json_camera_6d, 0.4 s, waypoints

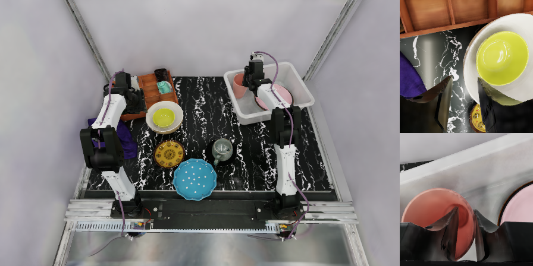R 253 -278 1154, 3 -46 89, 99 11 2, 19. L -274 -109 1033, 11 -3 99, 98 -18 -12, 31. Camera 975, -1 -51 -86
{"right": {"position": [0.253, -0.278, 1.154], "rotation": [0.102, -0.883, -0.458, 0.994, 0.106, 0.016], "gripper": 0.019}, "left": {"position": [-0.274, -0.109, 1.033], "rotation": [-0.184, -0.983, -0.008, 0.976, -0.182, -0.115], "gripper": 0.031}}

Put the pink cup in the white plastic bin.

{"right": {"position": [0.255, -0.298, 1.114], "rotation": [0.088, -0.877, -0.472, 0.996, 0.088, 0.021], "gripper": 0.019}, "left": {"position": [-0.273, -0.110, 1.033], "rotation": [-0.183, -0.983, -0.009, 0.977, -0.181, -0.116], "gripper": 0.032}}
